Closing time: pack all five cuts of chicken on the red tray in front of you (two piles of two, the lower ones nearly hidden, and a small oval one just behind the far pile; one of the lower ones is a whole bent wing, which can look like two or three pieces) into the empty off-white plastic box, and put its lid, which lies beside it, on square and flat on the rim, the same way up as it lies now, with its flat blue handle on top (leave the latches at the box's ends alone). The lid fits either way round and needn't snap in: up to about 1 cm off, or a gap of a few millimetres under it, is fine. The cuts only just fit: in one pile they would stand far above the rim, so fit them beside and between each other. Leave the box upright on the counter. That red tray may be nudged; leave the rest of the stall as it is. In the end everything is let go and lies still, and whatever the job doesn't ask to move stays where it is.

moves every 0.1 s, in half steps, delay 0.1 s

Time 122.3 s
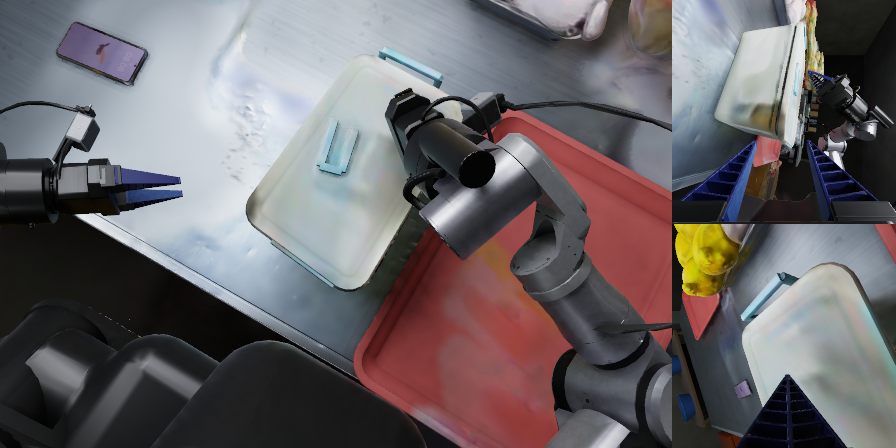C578 R519676329483576563539564434000e574638237 L444676304595525516524403505059e365650232

R500490503
R498490504
R498492504
R497494502
R497494502
R498496501
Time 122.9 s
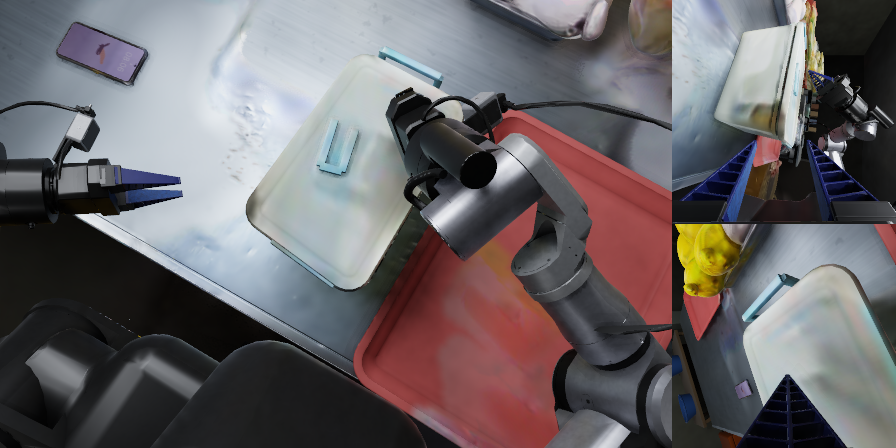C578 R519675329483576563539564434000e574638237 L444676304595525516524403505059e365650232

hold
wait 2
R486502488
R471504474
R454508454
R445512444
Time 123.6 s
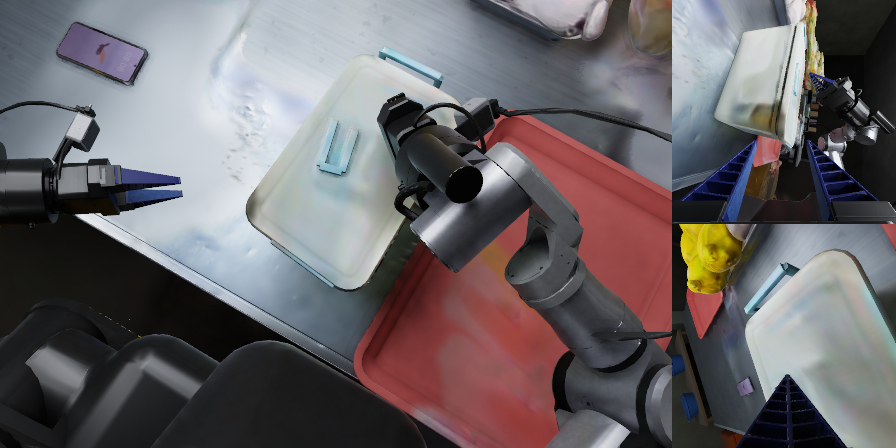C578 R514675325483575564538565434000e574639237 L444676304595525516524403505059e365650232

R449512450
R461510459
R479518478
R489526488
R498522494
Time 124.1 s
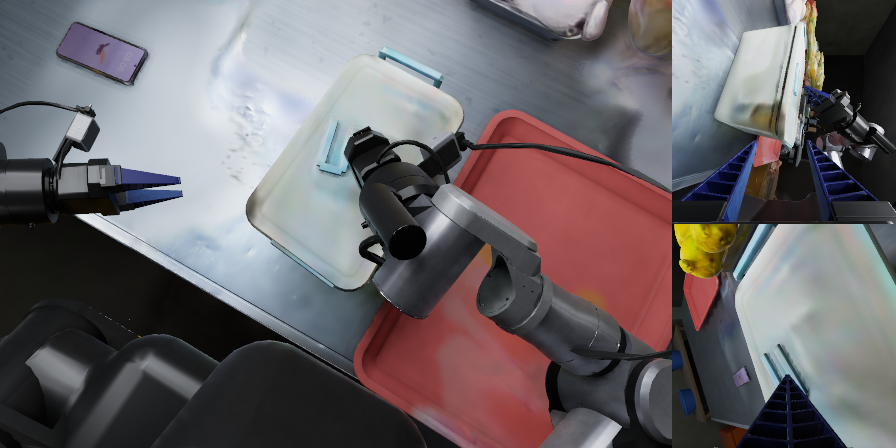C578 R506677317483575564539565435000e573641238 L444676304595525516524403505059e365650232

R498512497
R499510498
R499512498
R499512496
R501512494
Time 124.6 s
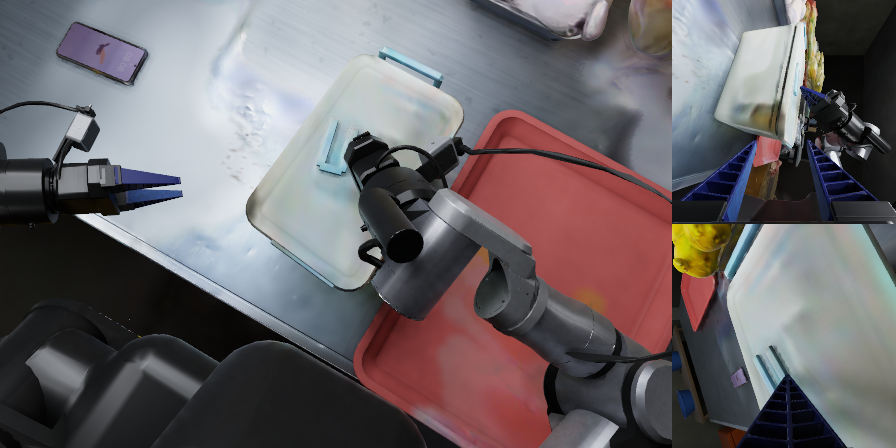C578 R506680317483575564539565435000e573642237 L444676304595525516524403505059e365650232

R503510498
R506506501
R507506503
R510506503
R509508499
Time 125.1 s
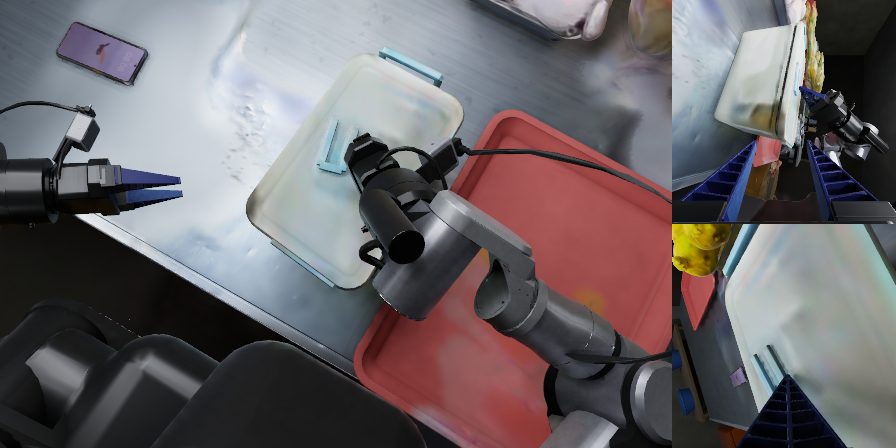C578 R506681317482575564539565435000e573643236 L444676304595525516524403505059e365650232

R508512497
R506514495e501516492
R507518493
R506516491
R506516491
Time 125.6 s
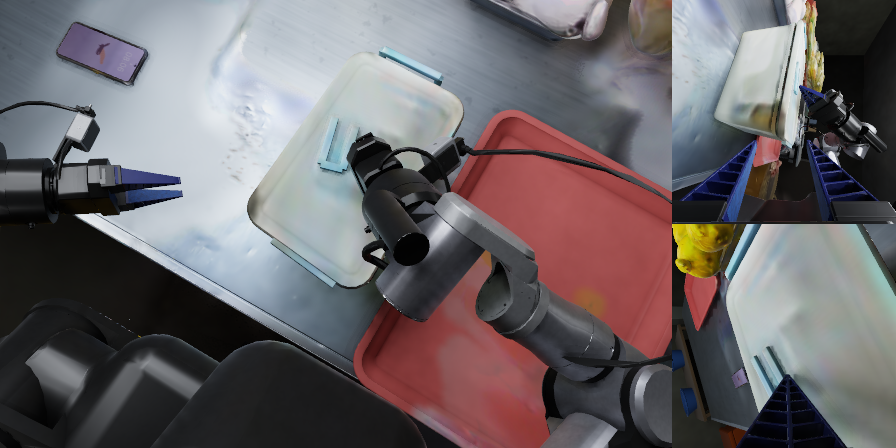C578 R507681317482573565539566436000e574645235 L444676304595525516524403505059e365650232

R504516492
R504516492
R506516491
R507516493
R505516494
R507516493
R507516493
R504516492
R504516492
R507516493
R507516493
R507516493
R509516491
R510516490
R510516490
R511516492
R511516492
R511516492
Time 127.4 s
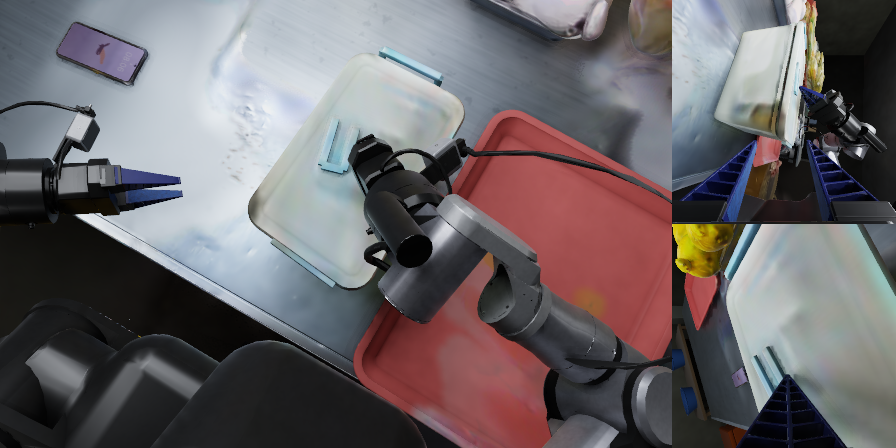C578 R507681317481573565539566436000e574645235 L444676304595525516524403505059e365650232

R509516491
R507516493
R505514494
R505512494
R504510495
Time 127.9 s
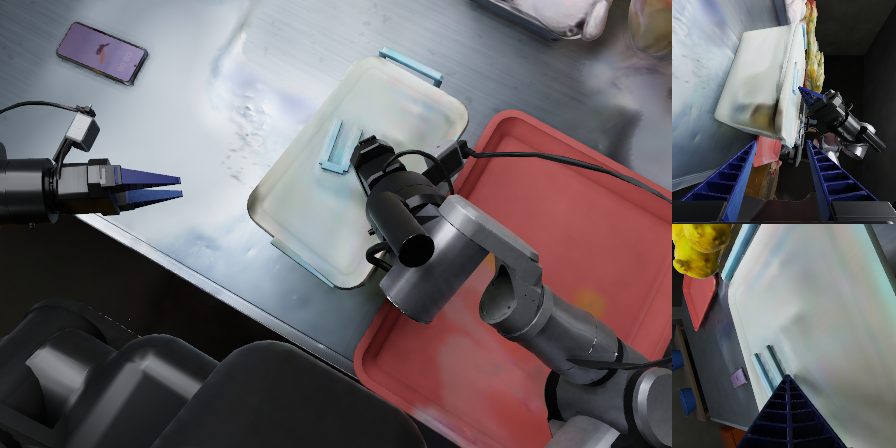C578 R508681317482574565539566436000e574645235 L444676304595525516524403505060e365650232

R504510495
R504510495
R504510495
R504510495
R504510495
R504510495
R504510495
R504510495
R504510495
R502510496
R500508497
R500508497
R499508498
R497508500
R496508501
R497508500
R499508498
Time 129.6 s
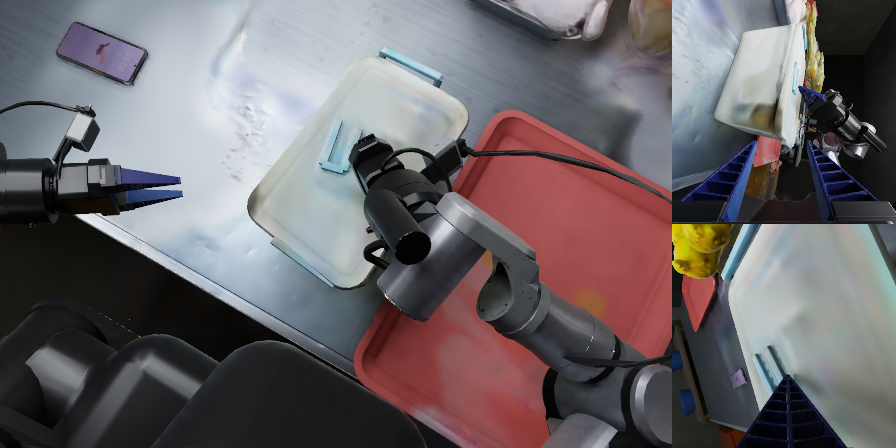C578 R507681317482574565539566435000e574645235 L444676304595525516524403505060e365650232

R499508496
R499508496
R499508496
R499508496
R499508496
R499508496
R499508496
R499508496
R499508496
R499508496
R499508496
R499504498
R500500500
R501498502
R501494502
R501490502
R500488503
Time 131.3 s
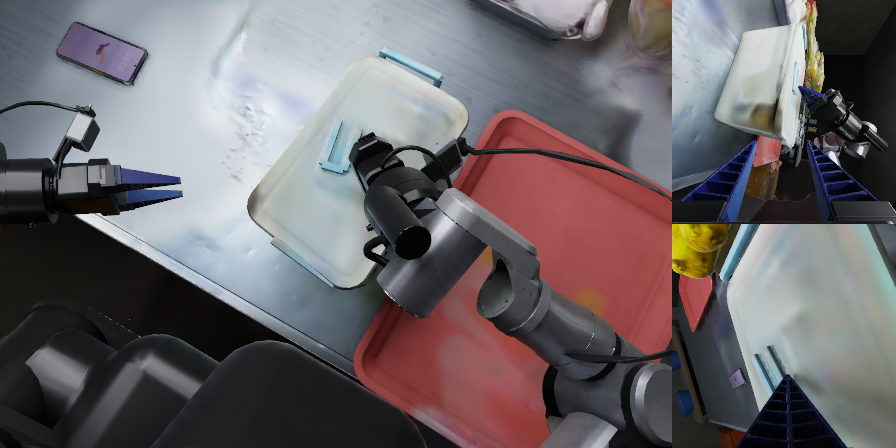C578 R508681317483576563539564434000e574644236 L444676304595525516524403505060e365650232

R500478503
R502466503
R518468497
R532476489
R546484482
